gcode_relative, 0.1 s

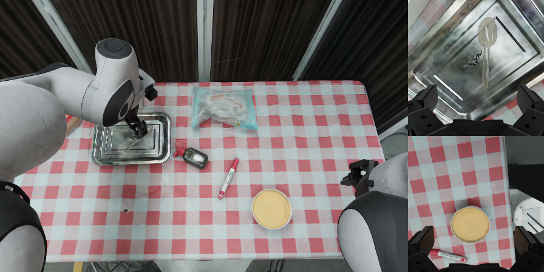R 327 -241 297, -1 1 -100, -100 0 1, 85. L 509 317 103, -12 14 -98, -55 -83 -5, 85. Camera 201 36 882, 37 6 -93, 15 -99 0

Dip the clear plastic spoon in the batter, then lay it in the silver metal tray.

T2 G91 G1 X-0.6 Y-0.4 Z-0.7 A0.0 B0.0 C0.0 S85.0
